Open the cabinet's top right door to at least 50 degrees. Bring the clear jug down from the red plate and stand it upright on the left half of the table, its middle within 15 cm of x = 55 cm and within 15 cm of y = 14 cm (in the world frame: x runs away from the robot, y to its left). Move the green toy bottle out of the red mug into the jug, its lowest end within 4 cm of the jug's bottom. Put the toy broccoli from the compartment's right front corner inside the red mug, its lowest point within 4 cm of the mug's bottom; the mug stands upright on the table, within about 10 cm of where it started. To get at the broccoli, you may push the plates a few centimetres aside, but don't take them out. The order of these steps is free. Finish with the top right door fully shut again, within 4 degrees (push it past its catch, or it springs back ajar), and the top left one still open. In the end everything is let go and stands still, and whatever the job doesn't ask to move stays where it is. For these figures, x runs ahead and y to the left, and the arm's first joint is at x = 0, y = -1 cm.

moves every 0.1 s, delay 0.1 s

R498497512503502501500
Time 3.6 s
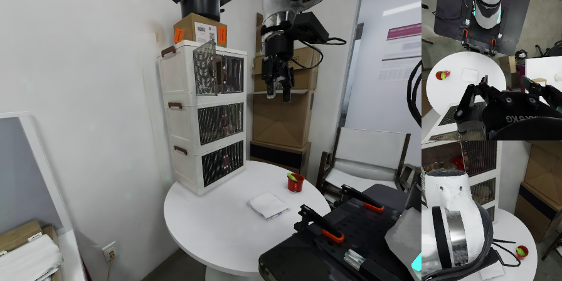C516 R550507367499597477425483435087e622418289

R496494524507504501500
R494490538510507502500
R494488548513508502500
R495486553514509502500
R497489542510507500500
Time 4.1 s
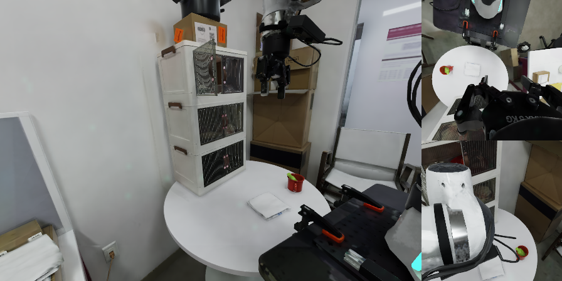C516 R547504378493599488422487439087e621418290

R497489541510507500500
R496488544512508500500
R495487551514509501500
R497489542512508500500
R496488542512508500500
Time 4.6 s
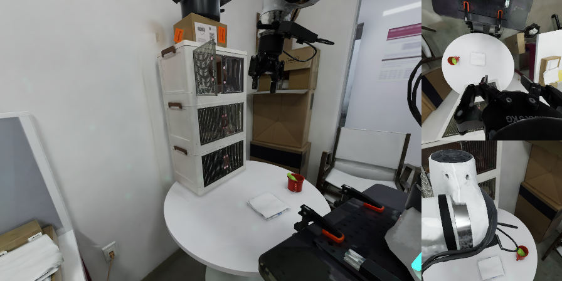C516 R545501392489599502417492445087e618417292

R495488545513508500500
R494486550514509501500
R496489540511507500500
R496489542511508500500
R495487545513509500500
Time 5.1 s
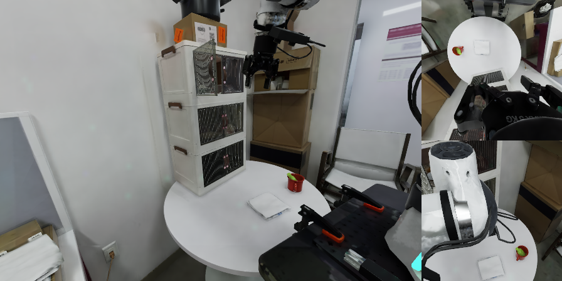C516 R543497406487598517412496452087e615416295

R494485551515510501500
R495488540511508500500
R495489540511508501500
R495487544513508501500
R494485550515509501500
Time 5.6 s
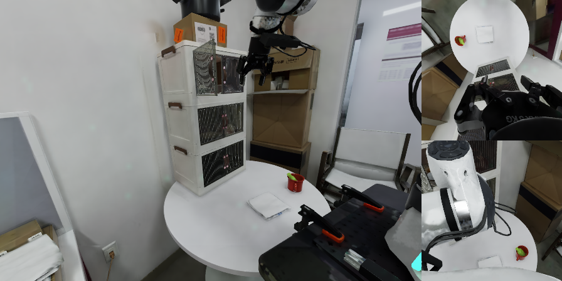C516 R540494421486593533408500461087e612415299

R495489539511507501500
R494489541511508501500
R494487544512509501500
R493484551515510502500
R494488540511507501500
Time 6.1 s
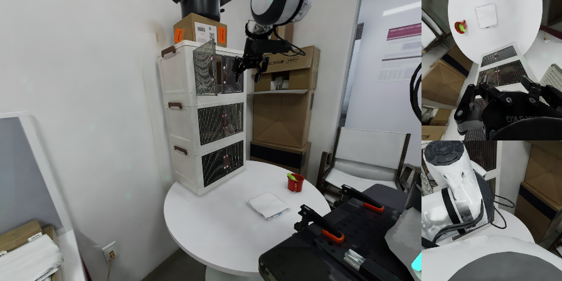C516 R538490435488586549404503471087e607415304

R493488542511507502500
R493487545512508502500
R492484551515509503500
R493487541511507502500
R492488542511507503500
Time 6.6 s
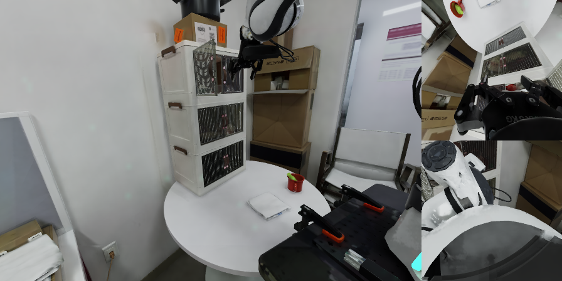C516 R536486449491578562402504481087e603415312

R492486545512507503500
R491483551514508503500
R491486543511507503500
R491487542511506503500
R491487540510505503500
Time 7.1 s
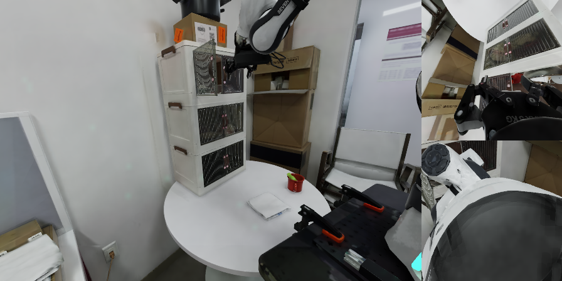C516 R534483463495569573401504490087e601416322

R491487537510505503500
R492488534509504503500
R493489529508504502500
R495490522506503502500
R496491518505502501500
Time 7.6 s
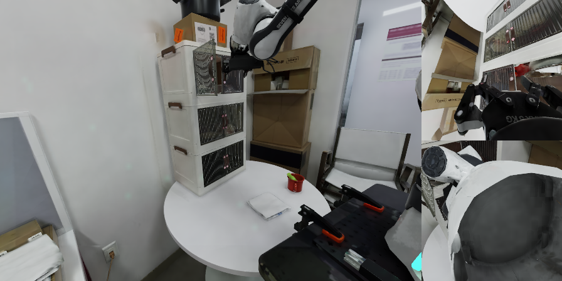C516 R532480473497561579400501496087e599418330

R498491516504502501500
R498491515504503501500
R499492515504503500500
R499492515504503500500
R498493515504503500500
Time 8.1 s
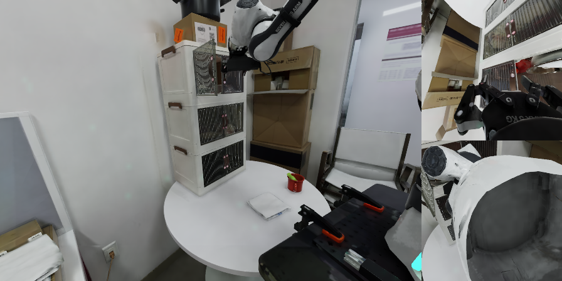C516 R531479477498559581400500498087e598419333

R498493513504502500500
R498494510503502500500
R498495507
R499495505
R499495504
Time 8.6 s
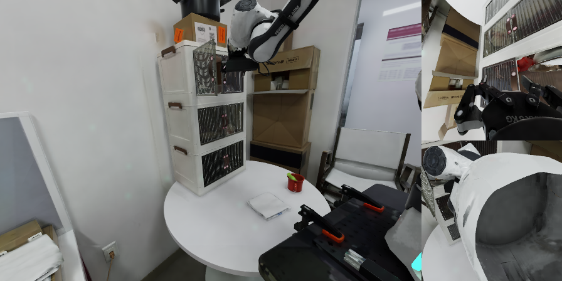C516 R531479479499557582400500499087e598420335

R499495504
R498496503
R498498502
R498499501
hold
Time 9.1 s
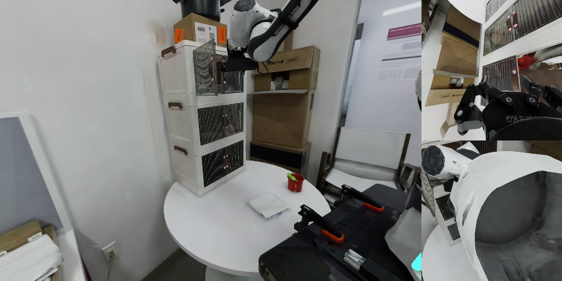C516 R531477480500556583400500500087e598420336

hold
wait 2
R493500508500499500495
R485499516500499500495
R479499524500499500495
R474500530
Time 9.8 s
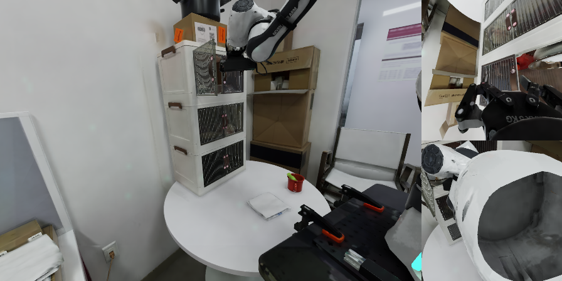C516 R528477483500556583400500500082e597421339

R479500531
R485501529
R494500527
R501500524
R506499518
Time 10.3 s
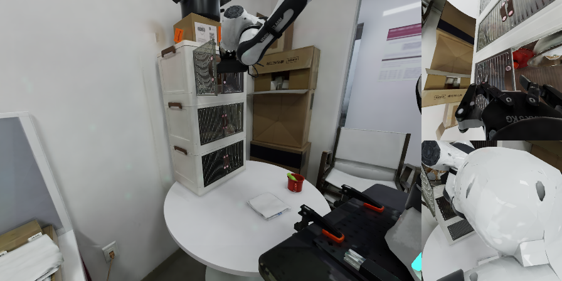C516 R523477492500555583400499500082e594426347

R510499514
R514499506
R516499500
R517499493498498500500
R519499488496497500500
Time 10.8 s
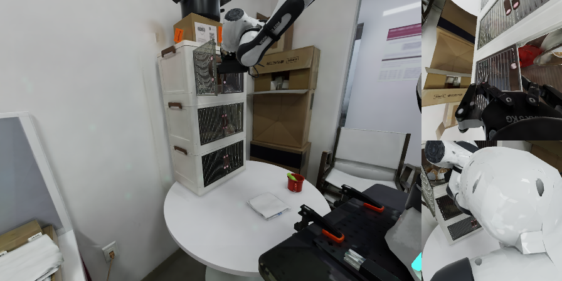C516 R525477495501555584400500501082e594427349

R529500478493495500500
R539500468490494500500
R540499468491495499500
R549498466490496499500
R550499466489495499500
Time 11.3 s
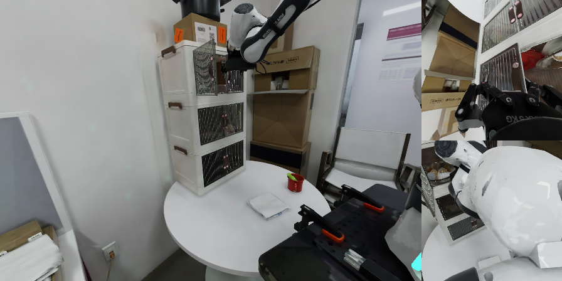C516 R534477491497562578400500497082e598424344

R544500467490495500500
R549499472492492499500
R552498477494490500500
R550498481495489500500
R553497488499487500500
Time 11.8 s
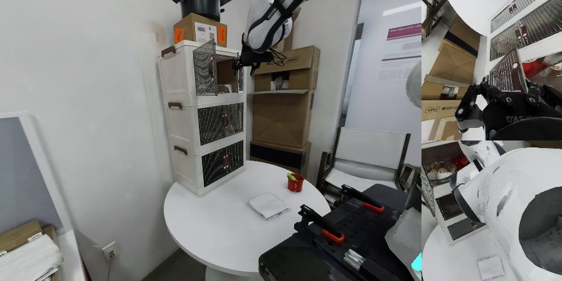C516 R548478484490572569401500485082e602419335

R552496493501485500500
R543495496502488501500
R538495497503490500500
R541495502503488501500
R547495506503484501500
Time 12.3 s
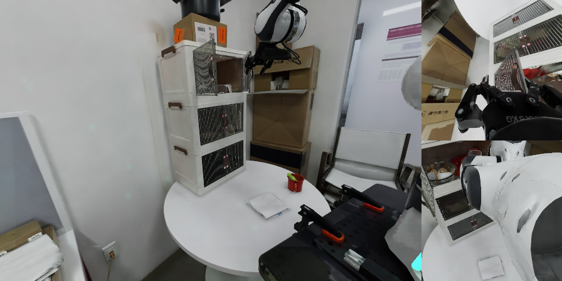C516 R560479484478573564405499468082e604418332

R548495507503485500500
R551494512503484500500
R547493518502483501500
R539494520502483502500
R538495528502482502500
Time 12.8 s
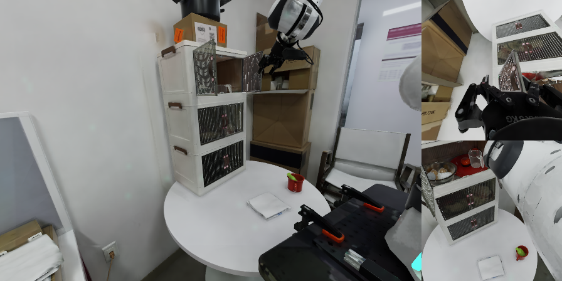C516 R576478487465573558415500448082e607419334

R537496534503481503500
R529496531503485503500
R528496533503489503500
R526495532503492503500
R526494522503494504500
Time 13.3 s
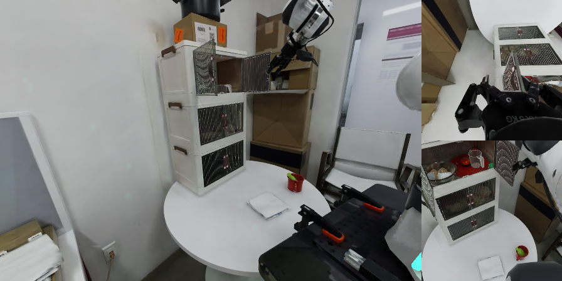C516 R586479496455574551425500434082e611423344

R530493513503496503500
R531493494504498503500
R531492477504499503500
R515491463504502503500
R501491452503506503500
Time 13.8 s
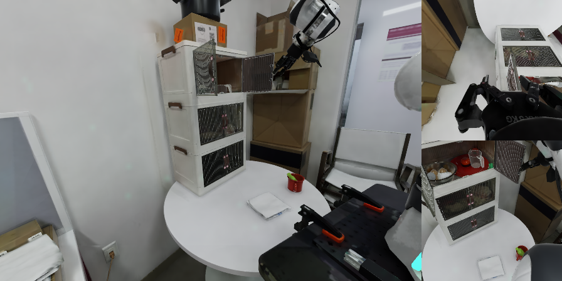C516 R595479497452572550427500431082e613424346

R495491456503506502500
R485491457504509502491
R478492459504512502491
R471494460504514502491
R478496466504512502500
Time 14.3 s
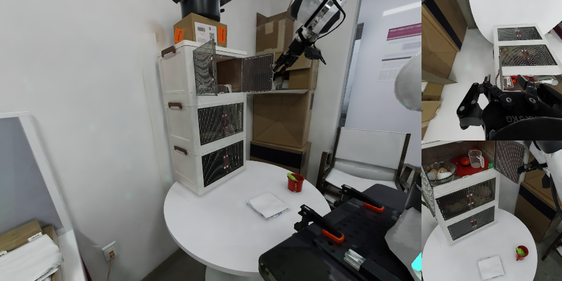C516 R587477485456571555422500437073e610419333

R479495465504512502487
R483495466504513503487
R485495467503513503487
R486496469503512503500
R492496473503510502500
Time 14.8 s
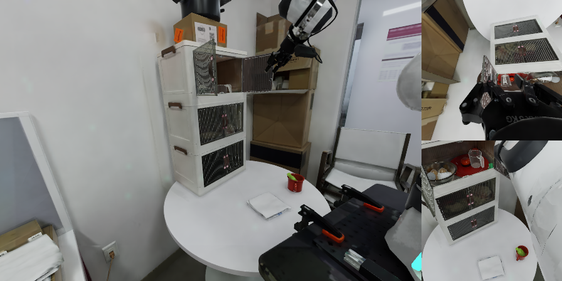C516 R576476476461569561416500446060e605416323

R497496477503509501500
R501497480503508501500
R502497483502507501500
R503497484502506501500
R503497485502506500500
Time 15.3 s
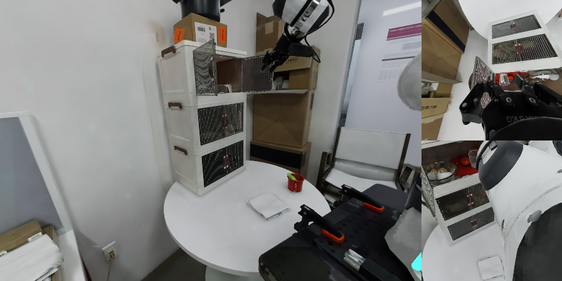C516 R571475471464568563413499451060e603415317

R504497486503506500500
R503497486503506500500
R505498486502506499500
R507498488502505499500
R510497490502504499500
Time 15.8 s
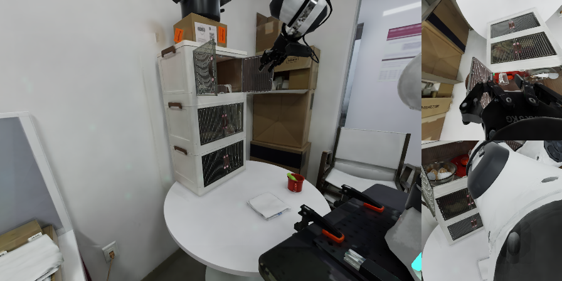C516 R568475469465568565411498454060e602415315

R512497491502504499500
R513498492502504499500
R513498492502504499500
R511498492502503499500
R509498494
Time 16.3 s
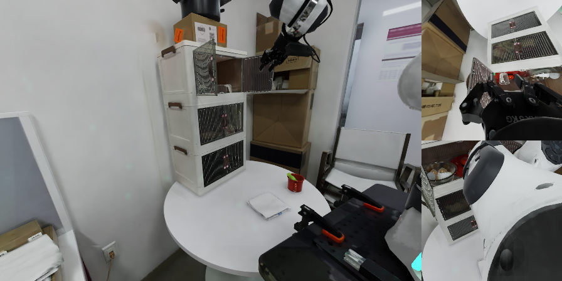C516 R570475468467567566410500456060e602415313

R506498496
R504499499
R502500502
R500501503
R499501503
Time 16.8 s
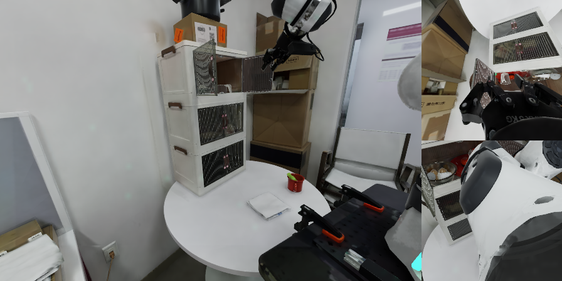C516 R572474467469567567410501457060e602415310

R498501503
R498501503
R498501503
R498501503
R498501503
R498501503
R498500503
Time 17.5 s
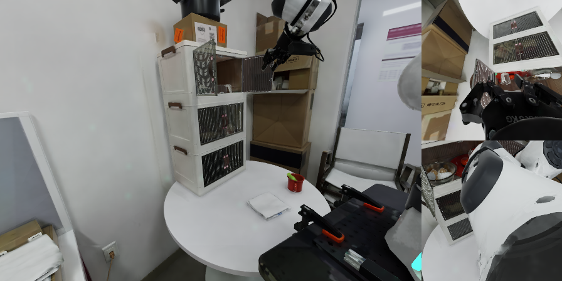C516 R572474467468567567409500458060e602415311

R498499503
R498498503
R498498502
R499499501
hold
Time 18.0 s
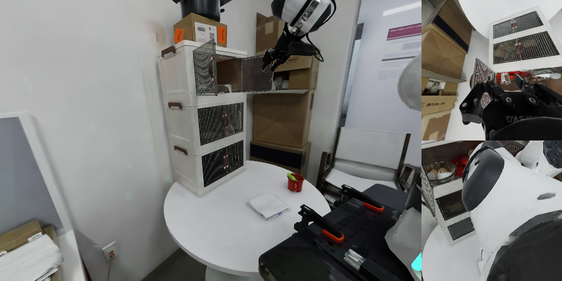C516 R571474467468567567410500457060e602415311

hold
hold
R491502510
R482504520
R474507531
R471509540
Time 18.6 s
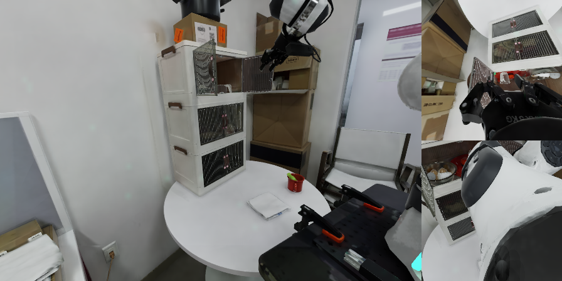C516 R567474470467566567410500456060e602415315

R471510544499503499500
R480507535
R480506535
R479505535
R475505538
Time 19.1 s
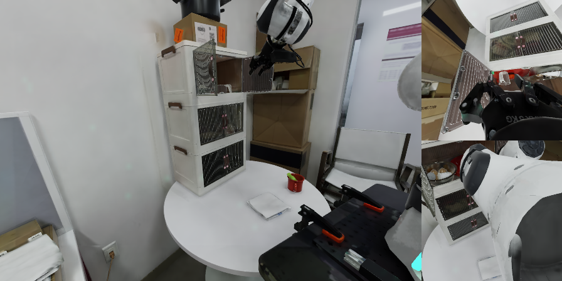C516 R558478482468568566410500457060e603418330

R478504531
R475505533501502501500
R472505535
R469505538
R475504531
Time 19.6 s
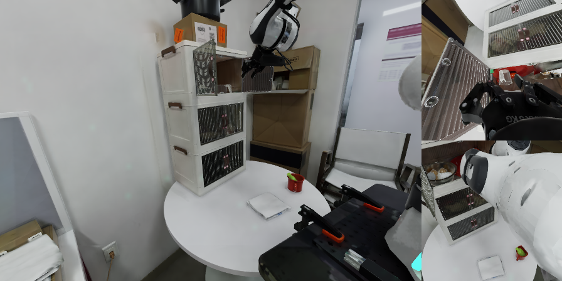C516 R549480493468567567409499458060e603422342

R476505532
R478505531501502499500
R479504529501503498500
R480504526
R483504521
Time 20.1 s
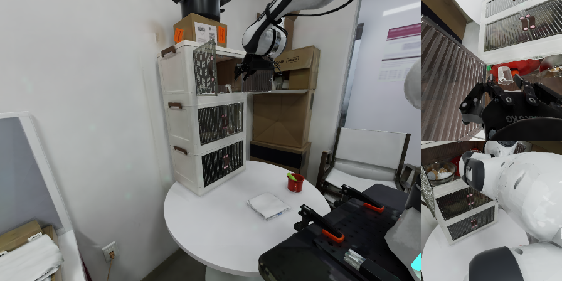C516 R541482503468566568409499459060e601428353

R486503518
R489502515
R491501512
R492501511
R493502509
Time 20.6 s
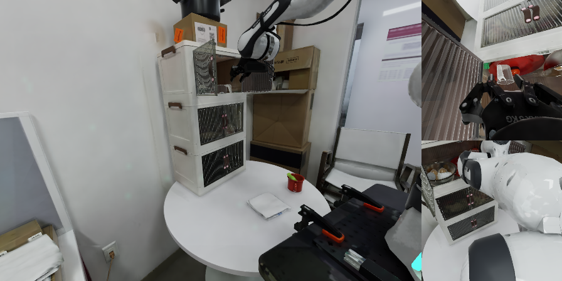C516 R537483508468566568409498459060e599432358

R493502509
R493502508
R495502506
R496501504
R498501502
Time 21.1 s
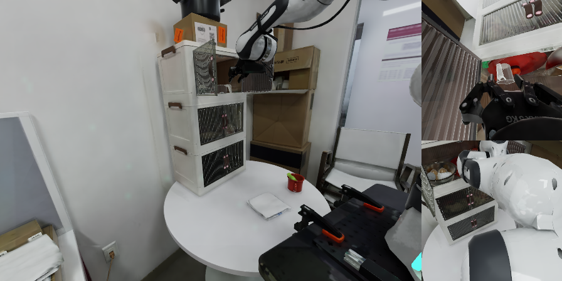C516 R535483511468566568409498459060e598434360

R499500501500502498500
R499500500500502498500
R499500500500502498500
hold
hold
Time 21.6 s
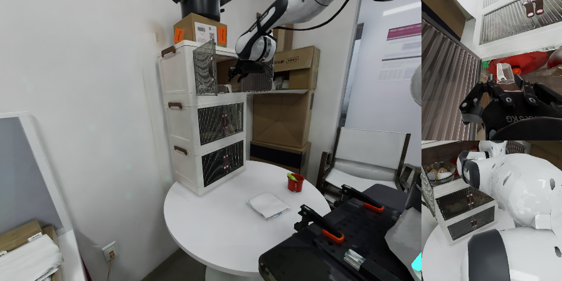C516 R535483511470567568408499460060e597434361

hold
hold
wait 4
R496507508
R492513516
R488517522
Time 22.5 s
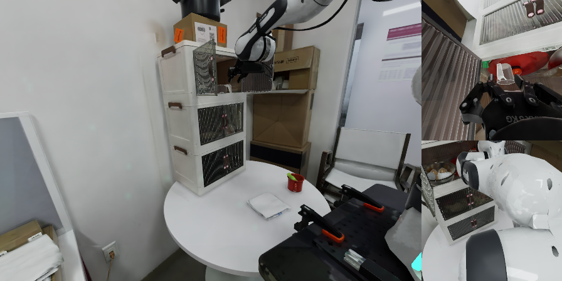C516 R534484512471567568408500460060e596436362

R487518524
R488515522
R490511519
R492508516
R495504512
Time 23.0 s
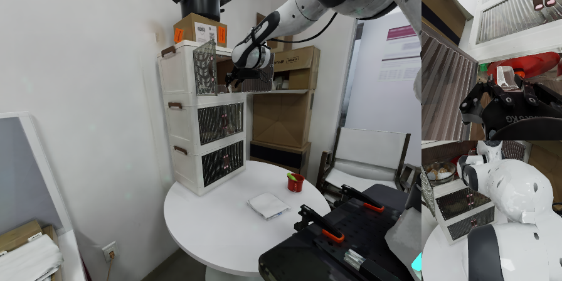C516 R530491519470567568408500460060e594442368

R496503510
R496504509
R497504508
R497504508
R497504508
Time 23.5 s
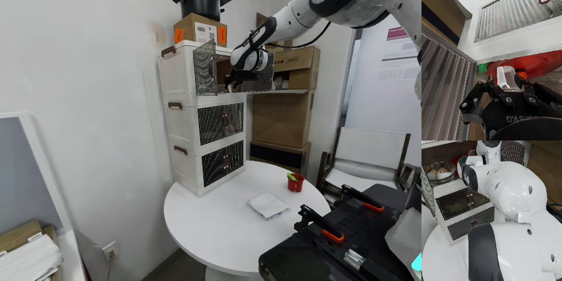C516 R529493521470567568408500460060e592446371

R497503507
R498503506
R498501504
R499500503
hold
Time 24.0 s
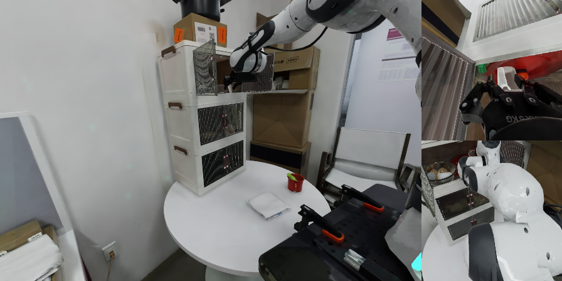C516 R528494523470567568408500460060e592448372

hold
R500500501500500499460
R500500501500500499460
R500500500500500500460
R500500500500500500460
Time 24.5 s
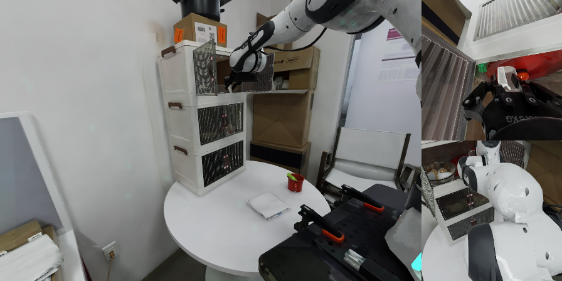C516 R528493523471567568408501460031e591448372

R500501500500500500469
R500500500500500500479
R500500500500500500479
R500500500500500500479
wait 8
R503495497
R505489494
R509483490
R512478485
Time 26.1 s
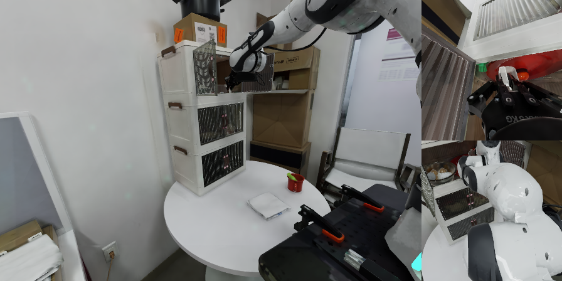C516 R529493523471567568408501460021e592447371

R518471475
R524468464
R529470455
R530473447
R522483452497499501490
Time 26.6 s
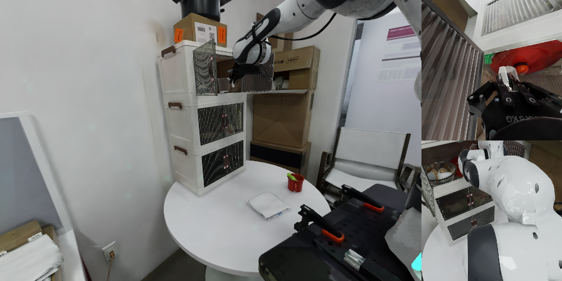C516 R536481518472566570407502462021e595439365

R522490449498498501490
R522496447498497501490
R525498445499497501490
R529500442
R530501440
